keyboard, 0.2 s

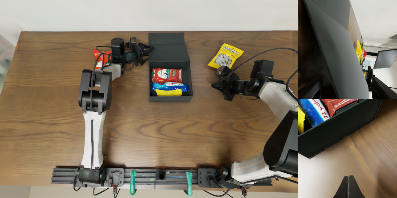R 276 693 309, -59 70 39, 55 -1 84, 0. L -2 743 522, 90 21 38, 19 -98 10, 52. Camera 794, -2 94 34, 100 2 0

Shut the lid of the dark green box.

R> f2
